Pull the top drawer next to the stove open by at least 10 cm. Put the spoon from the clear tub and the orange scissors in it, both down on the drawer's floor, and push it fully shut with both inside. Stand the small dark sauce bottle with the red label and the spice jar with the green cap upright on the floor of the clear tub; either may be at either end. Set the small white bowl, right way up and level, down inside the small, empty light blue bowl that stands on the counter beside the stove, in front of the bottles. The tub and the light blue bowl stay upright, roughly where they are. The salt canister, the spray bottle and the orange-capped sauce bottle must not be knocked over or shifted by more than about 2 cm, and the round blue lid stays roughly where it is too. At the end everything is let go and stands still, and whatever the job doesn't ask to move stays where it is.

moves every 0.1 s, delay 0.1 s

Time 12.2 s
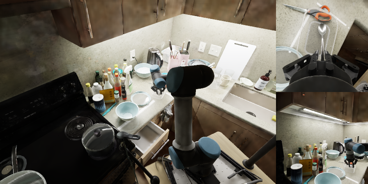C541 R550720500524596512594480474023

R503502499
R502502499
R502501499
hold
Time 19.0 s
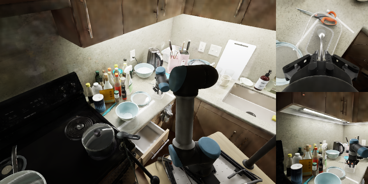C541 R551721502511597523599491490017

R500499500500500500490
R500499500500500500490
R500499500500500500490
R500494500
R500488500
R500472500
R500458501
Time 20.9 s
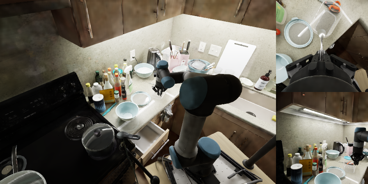C541 R544697468504599512600495506010

R484512383487475500490
R488518385487471499490
R493525389488467498490
R497531392488464497490
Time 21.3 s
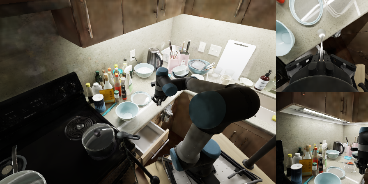C541 R540699440502600501597497526010

R501534402489463496490
R504535410490463496490
R505532425492467496490
R506528436494471497490
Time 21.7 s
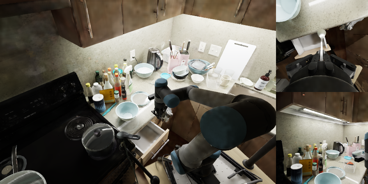C541 R539707415506600493584499554010

R505522453495478497490
R504516465497484498490
R503511478498490499490
R502506487499494499490
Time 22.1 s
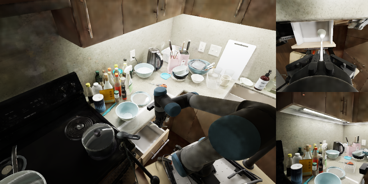C541 R540712403510599490572500570010

R501503494500497500490
R500501497
R500501499
hold
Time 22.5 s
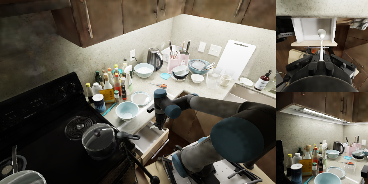C541 R541713400511599489569500572010

hold
hold
hold
hold
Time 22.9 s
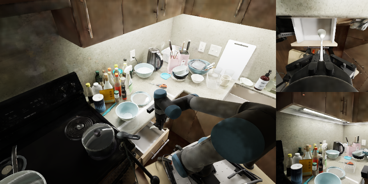C541 R541714400511599490569500572010

R500505501
R500511501
R499527502501500501490
R498542502
R494554506503500504490
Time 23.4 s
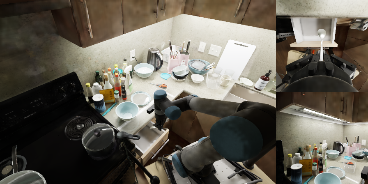C541 R541716401511599490569500573010

R489561510506500506490
R480561519511500512490
R471558527515500516490
R465554533518499520490
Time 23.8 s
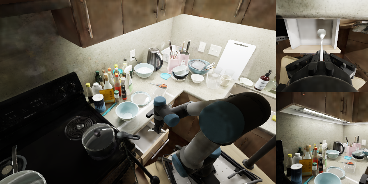C541 R538730403505600495569500573010

R461551536520499522490
R462548535520497523490
R464547534520496523490
R467546531519493522490
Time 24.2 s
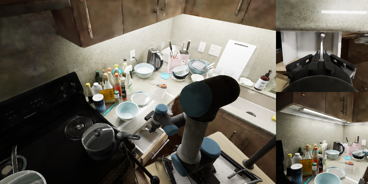C541 R529743412488599512568500573010

R469545528518492521490
R474541524515492517490
R477537520512493514490
R483530515508495510490
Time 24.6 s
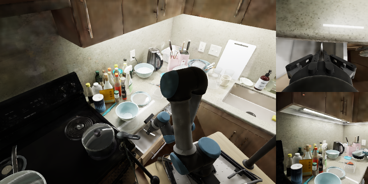C541 R521753419470592525563500577010

R487524511505497506490
R492516507502499504490
R496510505
R498506503
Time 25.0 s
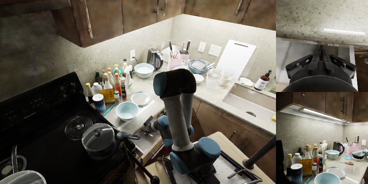C541 R517759422463588529561499579010

R499504502
R500503501
R500502501
hold
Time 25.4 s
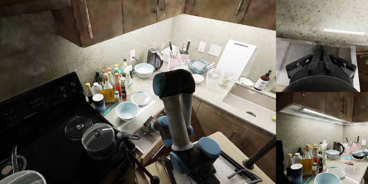C541 R517760422463588529561500580010

R500501501500500500516
R500500501500500500516
R500500500500500500516
R500500500500500500516
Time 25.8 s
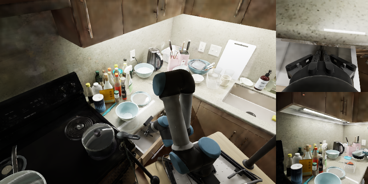C541 R517760423462588529561500579015

R500500500500500499507
hold
hold
hold
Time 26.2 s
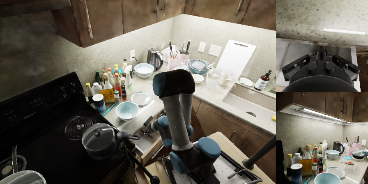C541 R517761423463588528561500579026

hold
hold
hold
R502495498499500499500
R504490496498501498500
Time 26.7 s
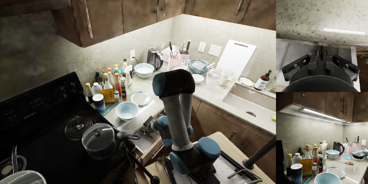C541 R517760423463589529561500579026

R510478490495504494500
R516466484492506491500
R523451480488508487500
R528439476486509484500
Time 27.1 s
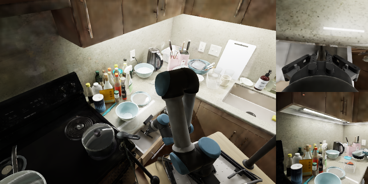C541 R519756421468591526563500578026

R530424480485508483500
R532413484485506483500
R530410498487503485500
R528409509488502487500
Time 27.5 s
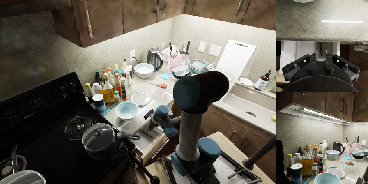C541 R525740417482597517568500573026

R524417533491501490500
R520426552493500493500
R516438577495500496500
R513446596497500497500
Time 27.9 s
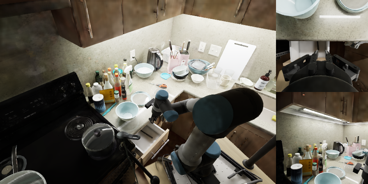C541 R531720424491599509569500573026

R511454610498499498500
R511461618498498498500
R512468623497496498500
R514473625495494497500
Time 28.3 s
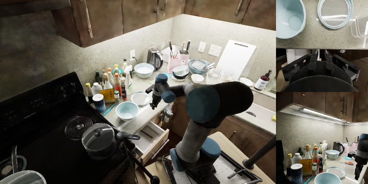C541 R533707449493599507568500573026

R516479627494492496500
R518484628492490495500
R520490628491487493500
R521494628490486492500
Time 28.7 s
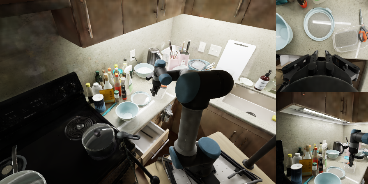C541 R536701479496600503563501577026

R522497628489484492500
R522499628488484492500
R522505623489484492500
R522511618489485493500
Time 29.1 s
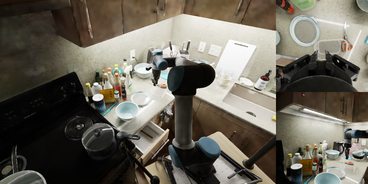C541 R540698510503600494553504585026

R520522602491488494500
R518533588493491495500
R515539568495494497500
R513543553497496498500
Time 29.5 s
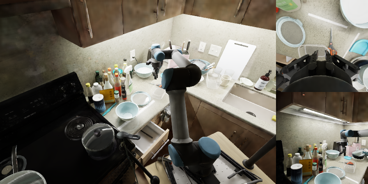C541 R544701536509599488544507590026

R510538537
R508533526
R506524516
R505517509
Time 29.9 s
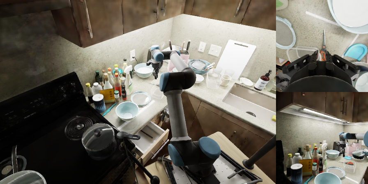C541 R546709546511598486542508591026

R504512505
R503509503
R503507502
R503507501
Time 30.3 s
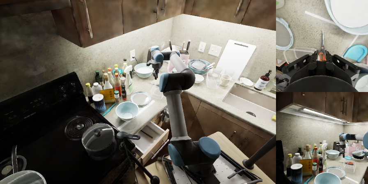C541 R547711548511598486541508591026

R503506501
R502505500
R501503500
hold
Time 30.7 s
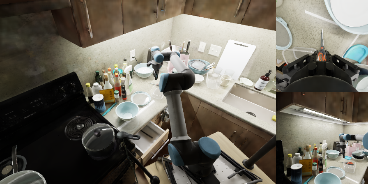C541 R547712548511598486542509591026

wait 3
R499504500
R500509499
R501522498500499500500
R502534497
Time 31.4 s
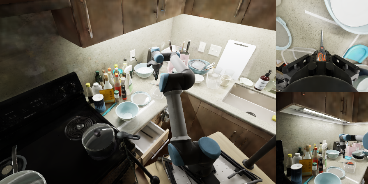C541 R547714548511598486542509591026

R503538496
R503538496
R503531496
R503524497
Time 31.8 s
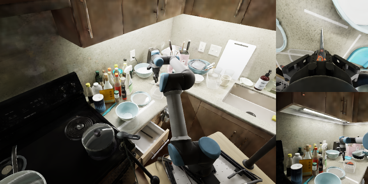C541 R548722547511598486541509591026

R503519498
R502515498
R502510499
R501506499
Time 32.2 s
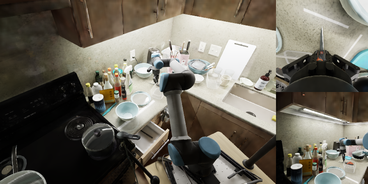C541 R548727547511598486541509591026

R501504499
R501502500
hold
hold
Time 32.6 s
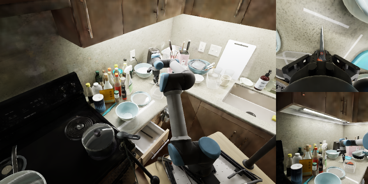C541 R548728547511598486541509591026

hold
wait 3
R500499500500499500474
R500499500500499500474
R500499500500499500474
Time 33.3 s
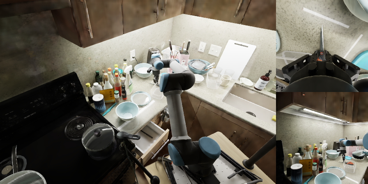C541 R549729547511598486541509591026

hold
R499499500500500500482
R499499500500500500482
R499499500500500500482
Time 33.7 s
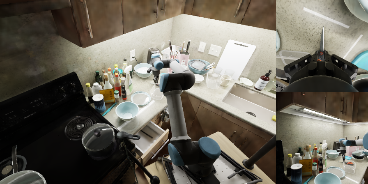C541 R549728547511598486540509591018

R502496503
R506493506
R513482512
R519473516
R524456515
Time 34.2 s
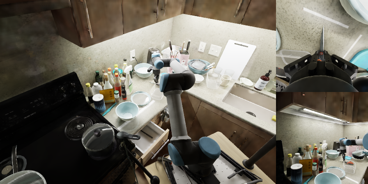C541 R550726548511598486540509591018

R527441512
R525435503500503500490
R523433495500505500490
R515440478500512500490
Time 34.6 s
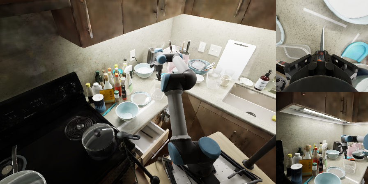C541 R556715551511598485540509591018

R509448464501519500490
R498462440501530500490
R489474420501539500490
R482484402501548500490
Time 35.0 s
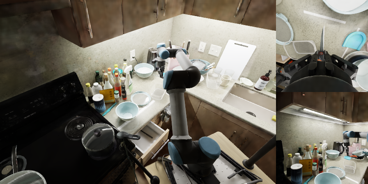C541 R558703543509598484553509584018

R477490390500554500490
R474493382500557500490
R472495378500559500490
R471496376501560500490
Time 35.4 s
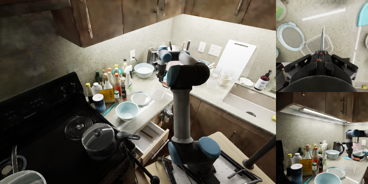C541 R554700519502598482583509555018

R471497375501560500490
R471497375501560500490
R471498375501560501490
R471498375500560501490
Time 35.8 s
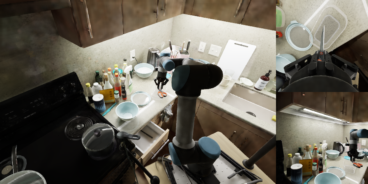C541 R547699489493598483599508508018

R471498376500560501490
R470503378500559501490
R470507379500557500490
R470516384500554500490
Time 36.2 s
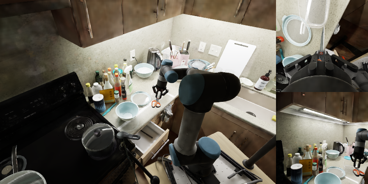C541 R540699460486598489591508459018

R471524389500551500490
R471535396501545501490
R471543403501541501490
R473548413501535501490
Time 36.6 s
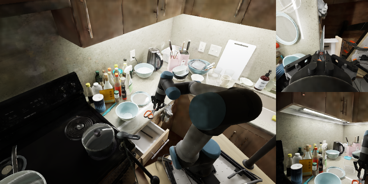C541 R533704433483598496565508425018

R475551421500531501490
R478547434500525501490
R482542444500520500490
R486532458500515500490
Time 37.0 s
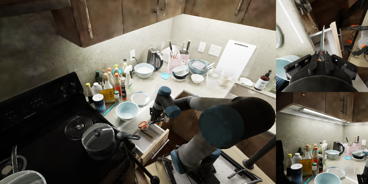C541 R527716414482598501543508410018

R490525469500511500490
R494516480500507500490
R496510488500504500490
R498505493
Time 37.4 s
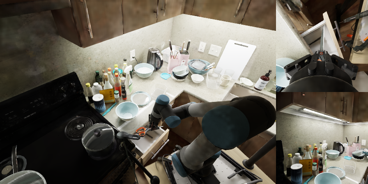C541 R524722406482598502533508406018

R499503496
R500502497
R500501498
hold
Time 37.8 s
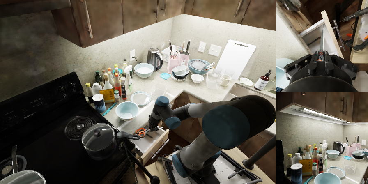C541 R524723405483598503532508406018

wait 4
R500505500
R499511500
R498528499
R497543497
